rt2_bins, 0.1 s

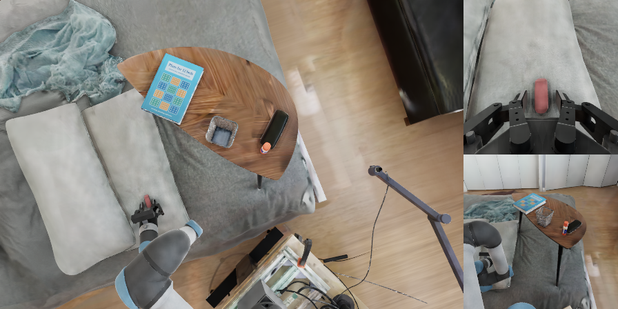R 642 56 -295, 59 -32 -74, -48 -88 0, 44. Camera 401 -231 1361, 8 -8 -99, -71 -70 0

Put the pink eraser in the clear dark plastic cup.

0 128 128 128 128 128 128 244
